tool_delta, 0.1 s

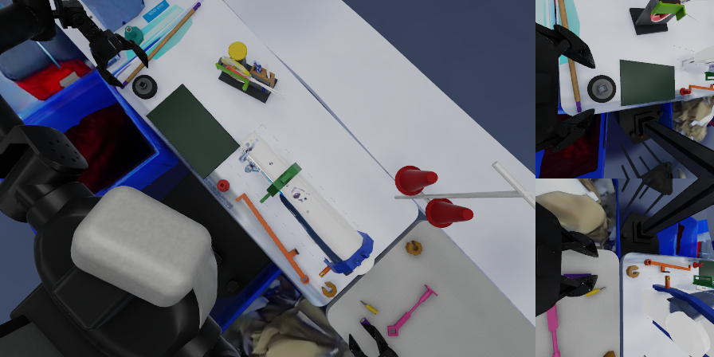R 279 1045 -407, -33 86 39, 76 -1 65, 44. L -433 1046 403, 32 87 -38, -77 1 -64, 92. Camera 1104, 0 100 7, 100 0 0

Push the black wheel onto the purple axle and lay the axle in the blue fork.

R494504497500497500501 L500500500
